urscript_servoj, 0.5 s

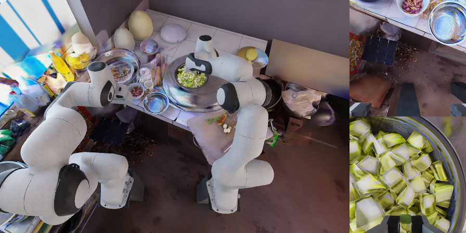R joints 1 38 14 -87 -10 124 50, 693 -162 188, 0 0 -100, 22 -98 0, 11. L joints -1 -39 0 -158 0 119 46, 329 304 321, 0 1 -100, -3 -100 -1, 78. Camera -176 -14 1142, 48 0 -88, 4 -100 2
servoj([0.0221, 0.6701, 0.2379, -1.5166, -0.1808, 2.1654, 0.8712]) # right
rq_move(218) # right
servoj([-0.0177, -0.6795, -0.0034, -2.7598, 0.0037, 2.0812, 0.7977]) # left
rq_move(0) # left

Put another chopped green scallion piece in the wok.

rq_move(178) # right
